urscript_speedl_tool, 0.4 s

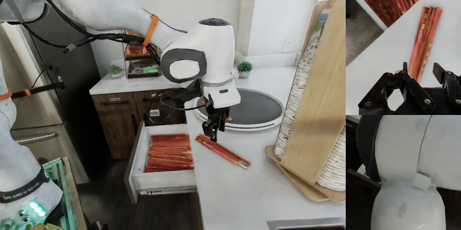R 125 353 466, 11 99 13, 63 -17 75, 53. Camera 456, -4 50 87, 100 8 0

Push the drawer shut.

speedl(in_tool([0.113, -0.034, 0.019, 0.05, 0.01, -0.19]), a=5)
rq_move(99)
